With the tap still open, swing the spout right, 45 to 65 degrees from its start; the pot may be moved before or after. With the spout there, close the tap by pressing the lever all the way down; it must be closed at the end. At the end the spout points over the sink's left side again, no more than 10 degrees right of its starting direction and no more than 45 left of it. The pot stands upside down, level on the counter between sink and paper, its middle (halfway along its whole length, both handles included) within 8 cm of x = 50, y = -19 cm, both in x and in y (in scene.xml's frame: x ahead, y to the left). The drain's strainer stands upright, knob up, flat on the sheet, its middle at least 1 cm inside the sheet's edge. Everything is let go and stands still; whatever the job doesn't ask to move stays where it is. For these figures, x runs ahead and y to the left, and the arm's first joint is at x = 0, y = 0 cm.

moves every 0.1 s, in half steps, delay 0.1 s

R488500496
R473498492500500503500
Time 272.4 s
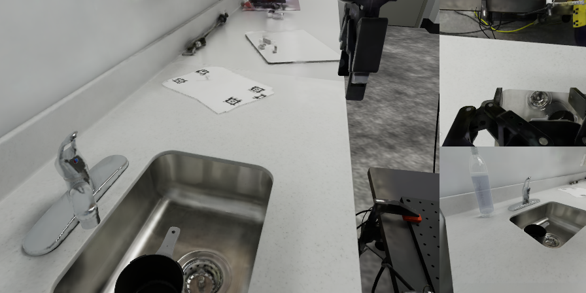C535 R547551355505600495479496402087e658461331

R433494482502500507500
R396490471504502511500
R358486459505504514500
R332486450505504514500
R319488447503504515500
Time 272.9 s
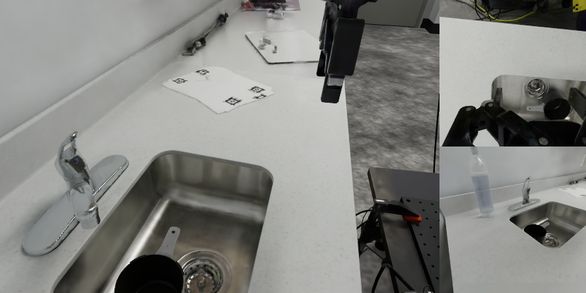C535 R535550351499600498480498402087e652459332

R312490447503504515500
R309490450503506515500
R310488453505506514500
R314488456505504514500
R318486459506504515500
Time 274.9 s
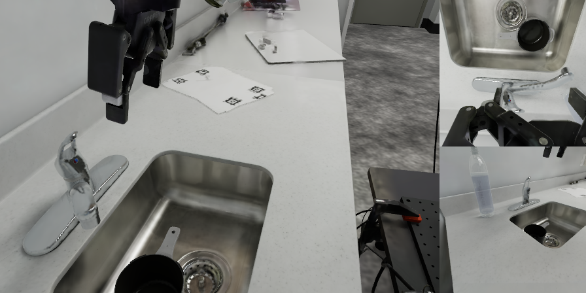C535 R476546334479598505477500403087e608463337

hold
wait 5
R492504494500500500460
R480508487502500501460
R446522469501500506460
R414536452503500510460
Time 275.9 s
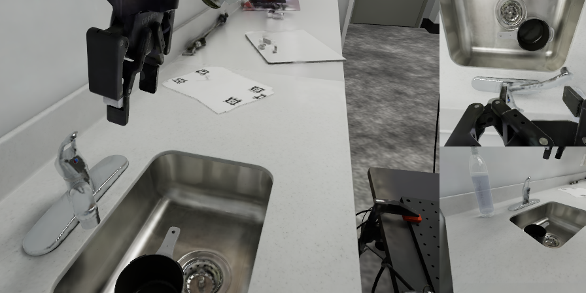C535 R475546333479598505477501403071e606463337

R379550435502500514460
R357560426502500517460
R358564429501500516460
R366564438501500516461
R397574457499500512470
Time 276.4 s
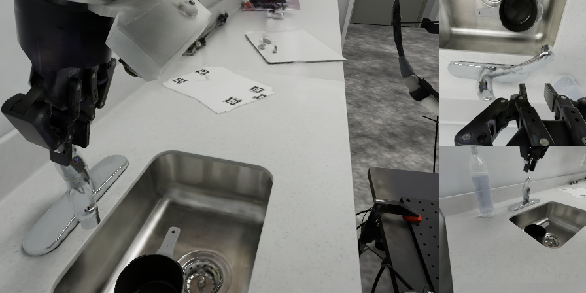C535 R457554321471595508478501403025e593470336

R424584474500502510479
R458588493501502506488
R479586501
R501560508
R520538513
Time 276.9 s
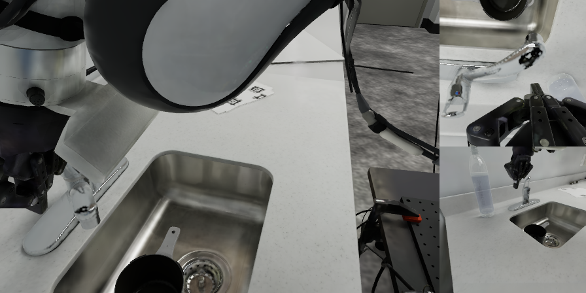C535 R447570317468595508477500403000e581479335

R538516516
R548504519
R565496527
R577492534
R595492550
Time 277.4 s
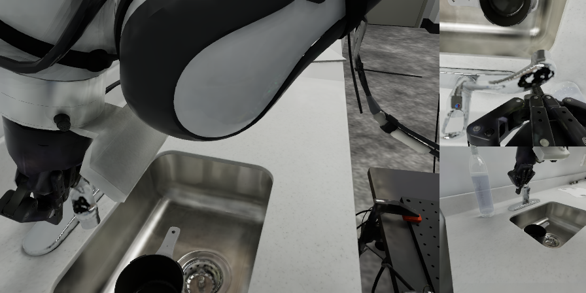C535 R451574318468594508477500403000e584477335

R607492561
R616496579
R619496588
R614498597
R608498603
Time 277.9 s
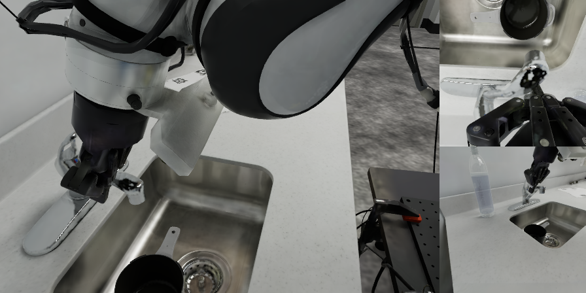C535 R464574329467594509476501403000e593470337

R595498603
R583496602
R568498582
R554498564
R542498540
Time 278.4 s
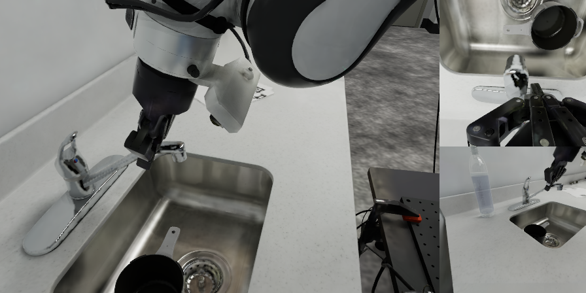C535 R473574343467594509476501403000e601465340

R533498523
R528498516
R523498515
R522496514
R522496514
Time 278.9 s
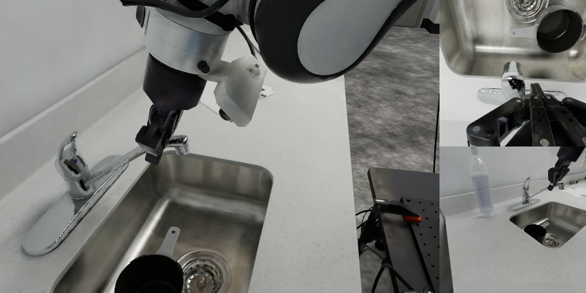C535 R475574346467594509476501403000e603464340

R519496515
R516496512
R510498507
R503498502
hold
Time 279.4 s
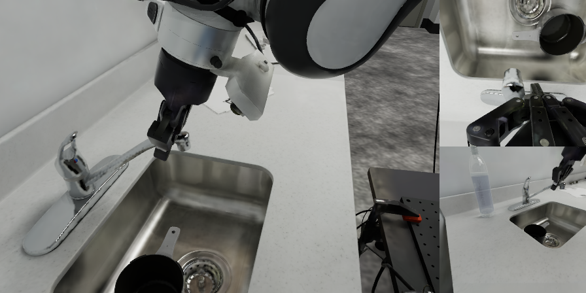C535 R478573348467594508477500403000e606463340

R494502498
R494502498
R494502498
R494502498
R494502498
R494502498
R494502498
R494502498
R489490494
R484480491
R469448484
R458422476
R436412471
